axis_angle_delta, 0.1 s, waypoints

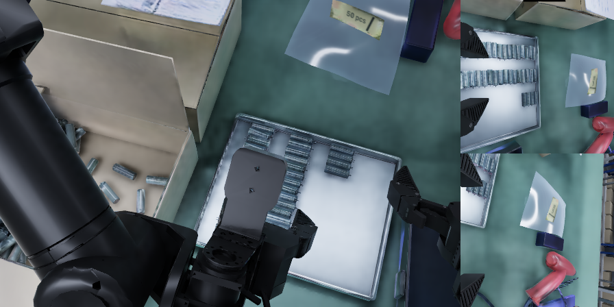R 480 -221 161, 79 15 -59, 19 -98 0, 108. L 358 -14 175, 61 -6 -79, -9 -100 1, 56. Camera 131 -21 783, 43 12 -89, 27 -96 0

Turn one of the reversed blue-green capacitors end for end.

left position: 0.0 -0.9 -5.1; rotation: -0.24 -0.87 -0.43 1.6; gripper: 5.5
